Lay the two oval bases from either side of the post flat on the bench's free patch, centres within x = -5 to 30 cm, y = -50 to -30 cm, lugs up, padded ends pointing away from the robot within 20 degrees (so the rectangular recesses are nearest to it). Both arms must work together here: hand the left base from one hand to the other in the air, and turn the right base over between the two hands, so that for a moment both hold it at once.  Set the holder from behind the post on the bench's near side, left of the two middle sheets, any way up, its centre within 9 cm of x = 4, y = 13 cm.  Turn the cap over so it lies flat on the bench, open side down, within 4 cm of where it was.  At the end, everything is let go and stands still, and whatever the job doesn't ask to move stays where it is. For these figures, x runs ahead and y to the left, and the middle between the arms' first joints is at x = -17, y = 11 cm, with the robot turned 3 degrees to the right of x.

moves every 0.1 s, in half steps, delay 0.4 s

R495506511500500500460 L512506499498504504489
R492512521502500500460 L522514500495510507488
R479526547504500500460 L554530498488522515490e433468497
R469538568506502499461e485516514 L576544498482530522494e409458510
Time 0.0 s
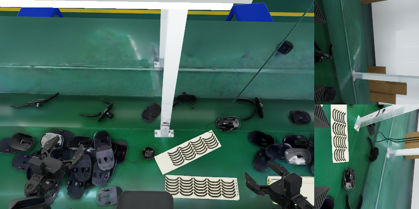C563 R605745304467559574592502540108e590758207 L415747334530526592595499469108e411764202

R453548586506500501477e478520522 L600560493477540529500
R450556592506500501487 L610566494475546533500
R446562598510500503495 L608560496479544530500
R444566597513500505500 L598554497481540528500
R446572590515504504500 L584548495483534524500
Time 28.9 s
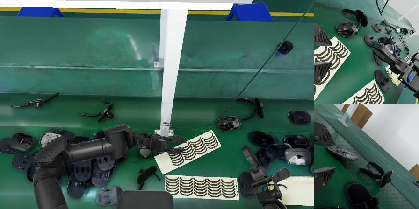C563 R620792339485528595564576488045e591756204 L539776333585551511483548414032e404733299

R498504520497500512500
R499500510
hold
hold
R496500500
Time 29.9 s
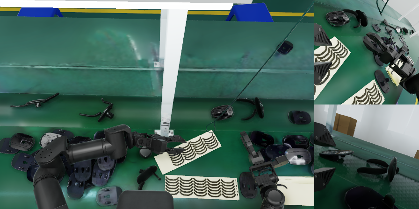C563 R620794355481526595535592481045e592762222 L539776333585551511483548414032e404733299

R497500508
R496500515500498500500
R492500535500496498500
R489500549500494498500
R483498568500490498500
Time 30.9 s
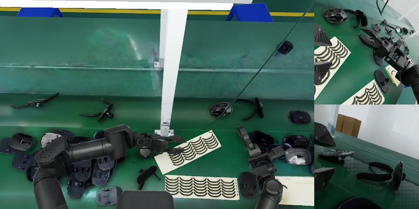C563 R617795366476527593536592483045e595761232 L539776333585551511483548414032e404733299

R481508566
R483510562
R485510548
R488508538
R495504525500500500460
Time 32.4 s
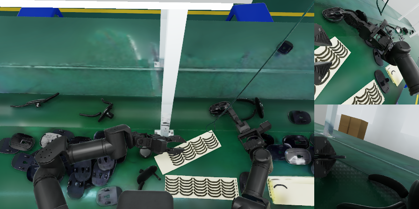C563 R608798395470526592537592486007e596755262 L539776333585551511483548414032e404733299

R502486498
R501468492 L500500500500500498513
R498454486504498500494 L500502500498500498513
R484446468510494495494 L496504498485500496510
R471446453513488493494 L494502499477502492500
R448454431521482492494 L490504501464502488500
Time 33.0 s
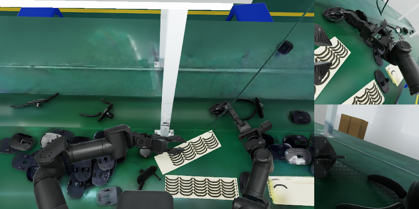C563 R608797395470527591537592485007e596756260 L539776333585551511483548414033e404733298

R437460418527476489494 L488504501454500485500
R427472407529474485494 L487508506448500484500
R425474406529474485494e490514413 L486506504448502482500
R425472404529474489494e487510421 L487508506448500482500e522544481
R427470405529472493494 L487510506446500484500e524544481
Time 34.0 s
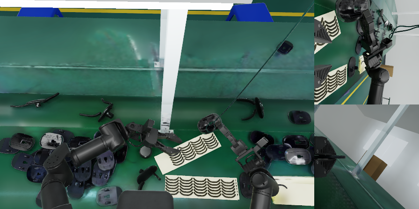C563 R579773359438495579546579541007e596760227 L534776332594524478482480404044e410745294

R446480425520474502494 L488510503458502486500
R462486450514482500494e489506487 L492508505473500493500
R476492468508488501494e487506493 L496508502483498496500
R491492487504496502494 L498502502494498497500e507512491
R498494496 L498508500
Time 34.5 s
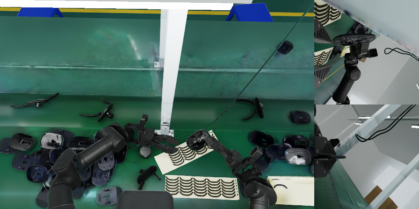C563 R563766337419478555531565570007e596759219 L531777332595498470474443422044e416751292

L498504500
hold
hold
hold
hold
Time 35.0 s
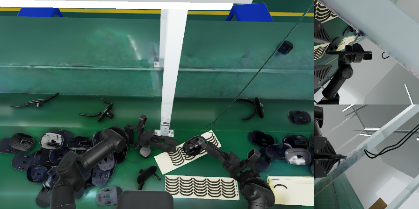C563 R560765333417477550527562573007e595759217 L531778332595494471473439425044e418753291

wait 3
L504500500
L508500499
L523498493
L535496490498502500500
L547496487
L553496486
L549494485498500498500
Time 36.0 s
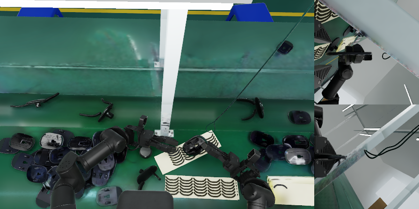C563 R560765333417477550527562573007e595759217 L532778332596494471474439425044e419753290

L541496487
L527500491498502500460
L519498494498502500460
L508500499500500500465
L504498500500500500484
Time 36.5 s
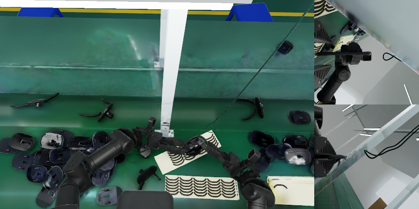C563 R560765333417477550527562573007e595759217 L543777329595493471473438426044e425754291

L502500500500500500494
L502500500500500500494
R500500500500500500529 L502500500500500500494
R500500500500500500529
R511504493500500500540
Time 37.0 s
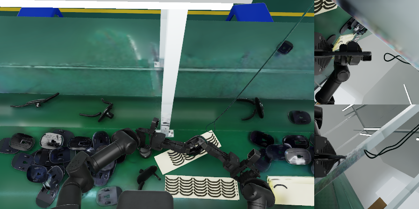C563 R560765333417477551527562573007e595759217 L546777328595493471473437427007e427755291

R521506488500500500540
R542514479496500496540 L502498498508500499494
R555516472493500493540 L502498498516500500494
R555514472486498481533 L506498495536500498494
R548512477479496474521 L506498497554500498494
R536500484474496469510 L508496495566502497494
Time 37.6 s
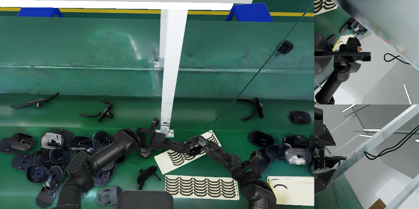C563 R563765331417476550527562574054e596758216 L546777328595494471473438426007e427755291

R527498487472496465500 L508496495572502496494
R521494488472494463500 L513496494574502496494
R523494489472494465500 L517496494574502498494
R523494491472492463500e545448525 L534496498574504500494
R523496493472492463500e542448536 L544494501574506500494
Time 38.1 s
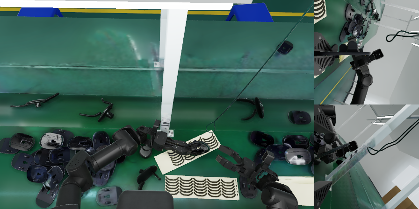C563 R574767325413500550537567564093e606747213 L548778327595505470472476407007e427754292

R522492498476494462500 L559494504575508502494
R522492498474492463500 L563496507575510504494
R520494496476492466500 L561492505567508505494e540474520
R520492500479494470500 L553494506561506503494e532478515
R514494500486498479500 L537490504540504500494
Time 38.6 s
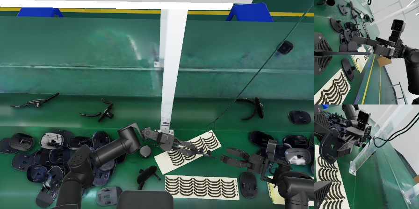C563 R579766322418543538557567547093e619732219 L557778327594526479468546417007e431749296

R510494503493498487500e516454520 L524490501524504501494
R506500501495500494500e509468507 L510498501510502501494
R508506499 L504496500
R506504499
R504502500
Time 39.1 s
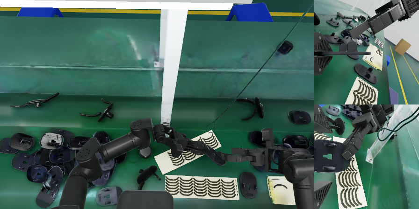C563 R582765321428564526568561540093e625721228 L568778328592536488463576446007e438744301

hold
R498506500
R494510503
R480520504
R471526507500500498500
R465530508e505488506
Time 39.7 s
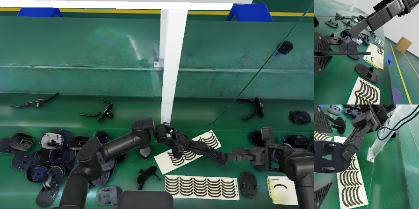C563 R583765321429565525570560539093e626717229 L569778328592536488463577448007e438743301

R465530508e505484506
R478528500498498498460
R484518498498500498460
R492506501500500500460
R496502500500498500460
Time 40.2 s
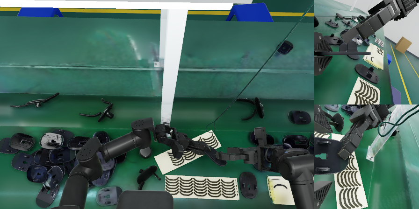C563 R578771324430566526570559539093e626717230 L569777328592536488463577448007e438743301

R500502500500500500460 L502496498
R500502500500500500460
R500500500500500500460
hold
hold
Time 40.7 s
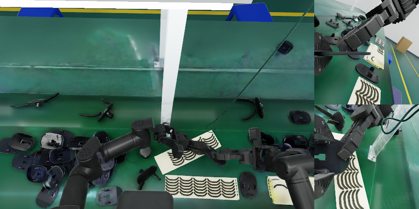C563 R575774324430567525570560539064e627716230 L569778328592537488463577448007e438743301

L502498500500500500529
L500498500500500500529
L490496501500500500525
L478498504500500502511
R509506505504504496490 L457490509
R517510506507508491490 L441482511
R534522514516516482490 L431478514
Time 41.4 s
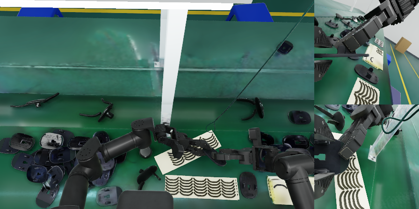C563 R575774323430567525570560539064e626716230 L569776327593536488463577448032e436743301

R551536521525522475490 L429476512
R567548523533532468490 L441480511
R577554526536538462490 L457486509
R577556524534540462490 L474494503
R571556520530540464490 L482500504
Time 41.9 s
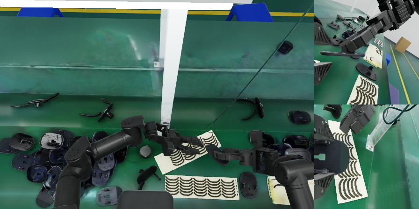C563 R581778326440571536580548537064e624721224 L557772329592536488463577448035e427742301

R554556514523532473490 L492502501
R535552510518524482490 L494504503
R521550504509514489490 L496504502
R506550499504506496490 L496506502
R502538502 L496506502
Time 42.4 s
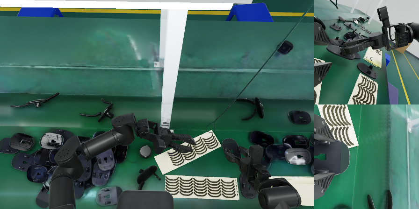C563 R603791334485568571599508514064e612735205 L549769330592536488463577448035e419740301

R498534498 L496506504
R498520500e490514501 L498504502
R498514500e490512501
R498504502
hold
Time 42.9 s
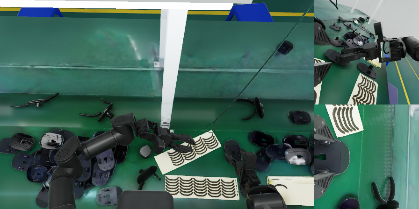C563 R607802335497564577600499505064e606741202 L549769330592536488463577448035e419740300

hold
hold
hold
R500500500500500502530
R500500498500500502530
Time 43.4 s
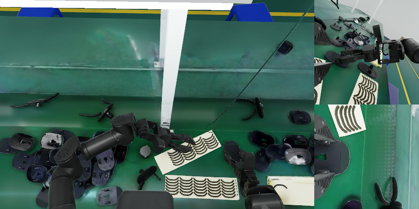C563 R607804335497564577600499505064e605742202 L549769330592537488463577448035e419740300

R501488492500500500527
R500480486500500500513
R501454470
R503434453
R506420447
R506422445
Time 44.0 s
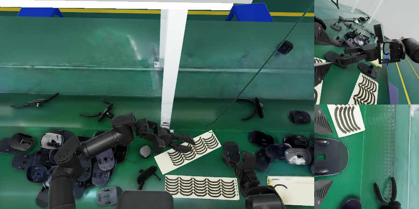C563 R607803335496564577600499505091e605742201 L549769330592537488463577448035e419740300

R506444461e480484466
R505464473e484496480
R503484488
R502494496
R498502496
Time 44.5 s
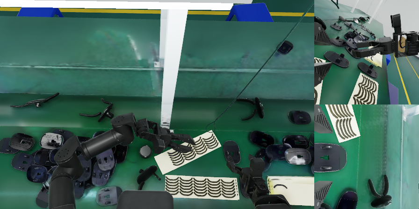C563 R608786324496564577600500505093e602735191 L549769330592537488463577448035e419740300

R498502498
R498502498
hold
hold
hold
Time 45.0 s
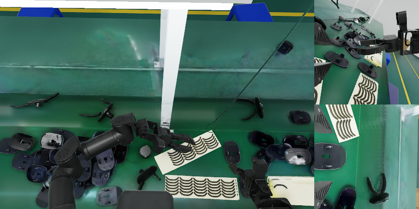C563 R608783322497564577600499505093e600735189 L549769330592537488463577448035e419740300

hold
hold
hold
hold
hold
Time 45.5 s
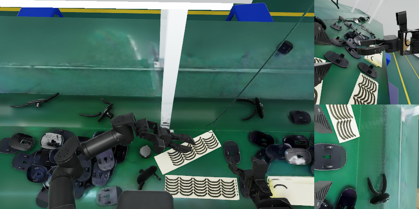C563 R608783322496564577600500505093e600735189 L549769330592537488463577448035e419740300

hold
hold
hold
hold
hold
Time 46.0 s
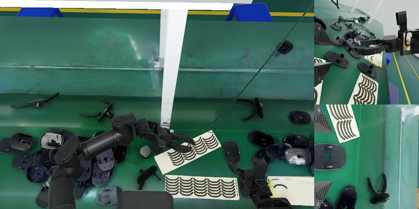C563 R608783322496564577600500505093e600735189 L549769330592537488462577448035e419740300

done
